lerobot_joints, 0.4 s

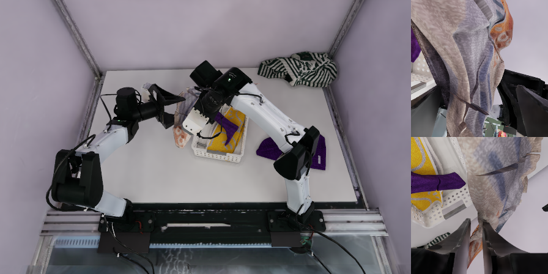R joints 46 113 125 -77 -5 -105, 335 15 264, 24 37 -90, 41 80 44, 9. L joints -8 85 49 17 50 -79, 352 104 235, 50 -84 -20, 17 -14 98, 85. Camera -182 -7 953, 50 2 -87, 0 -100 -3
{"right_j1.pos": 46.1, "right_j2.pos": 112.8, "right_j3.pos": 125.4, "right_j4.pos": -77.1, "right_j5.pos": -4.5, "right_j6.pos": -104.7, "right_grip.pos": 11, "left_j1.pos": -8.3, "left_j2.pos": 85.0, "left_j3.pos": 48.9, "left_j4.pos": 16.6, "left_j5.pos": 49.7, "left_j6.pos": -78.9, "left_grip.pos": 100}

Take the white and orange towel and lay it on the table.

{"right_j1.pos": 46.2, "right_j2.pos": 110.6, "right_j3.pos": 121.4, "right_j4.pos": -73.6, "right_j5.pos": -7.1, "right_j6.pos": -104.7, "right_grip.pos": 0, "left_j1.pos": -7.4, "left_j2.pos": 84.4, "left_j3.pos": 47.1, "left_j4.pos": 22.6, "left_j5.pos": 49.5, "left_j6.pos": -79.1, "left_grip.pos": 100}
